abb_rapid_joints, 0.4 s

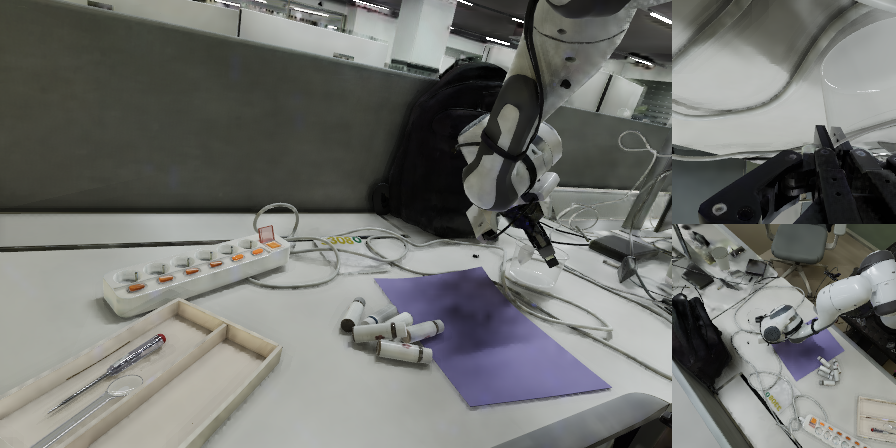R joints -7 56 -29 -90 -28 134 123, 507 -479 78, -36 -61 -70, 81 -58 8, 8. Camera 75 327 366, 80 -49 -36, -45 -87 18
MoveAbsJ [-7.3,55.8,-29.4,-89.9,-28.5,133.9,122.9], vmax, fine, tool0;
g_MoveTo 7.8;

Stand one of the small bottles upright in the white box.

MoveAbsJ [-7.6,57.2,-29.4,-88.9,-28.3,134.7,123.6], vmax, fine, tool0;
g_MoveTo 23.8;
